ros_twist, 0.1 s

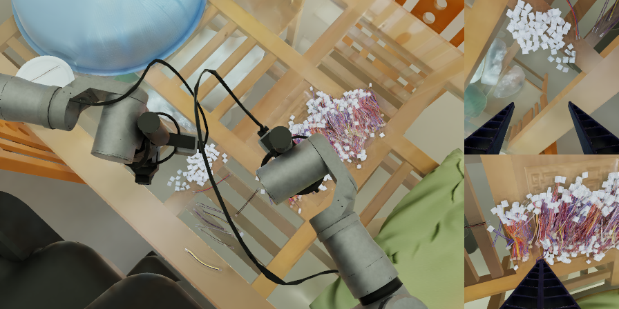R 427 -8 84, 22 3 -98, 97 -13 21, 2. L 236 268 85, 4 -2 -100, -77 -64 -2, 80. Camera 200 -2 996, 17 15 -97, 67 -74 0

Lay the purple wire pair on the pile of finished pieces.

right_twist: {linear: {x: 0.050, y: 0.007, z: 0.002}, angular: {x: 0.00, y: -0.09, z: -0.04}}
right_gripper: {position: 0.000}
left_twist: {linear: {x: -0.013, y: -0.147, z: -0.019}, angular: {x: 0.06, y: 0.04, z: -0.28}}
left_gripper: {position: 0.080}
